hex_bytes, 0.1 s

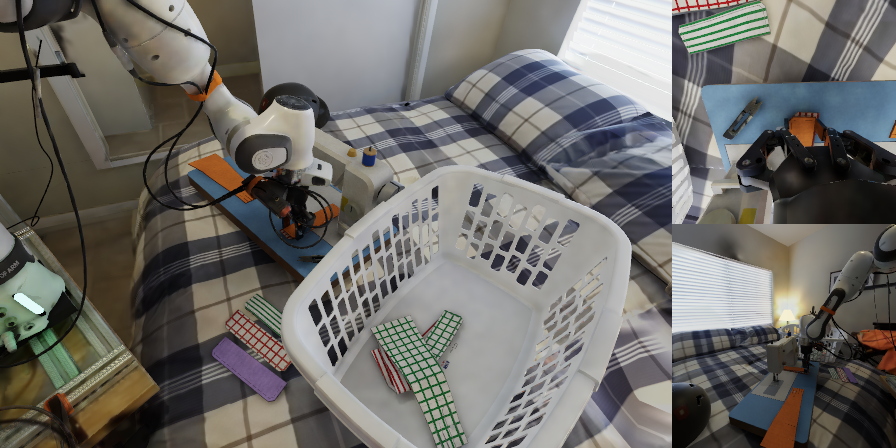R -99 652 641, -7 100 -2, -70 -3 71, 47. Camera 732, 1 70 71, 100 -2 0

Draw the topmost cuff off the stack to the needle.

8068047C180080080093A
